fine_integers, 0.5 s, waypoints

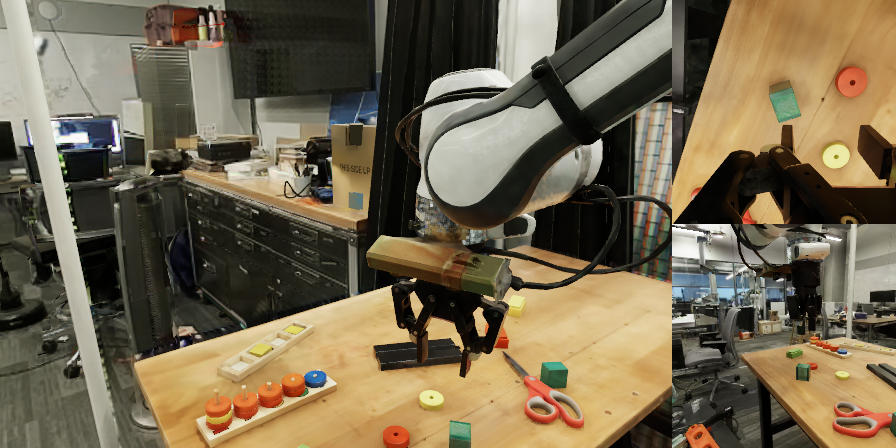R 398 11 134, 3 0 -100, 98 21 2, 48. Camera 123 459 447, 70 -67 -25, -70 -71 -2
39753,1126,13414,19598,24261,203,4779

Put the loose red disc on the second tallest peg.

44467,3293,8659,23832,20473,-2,4812
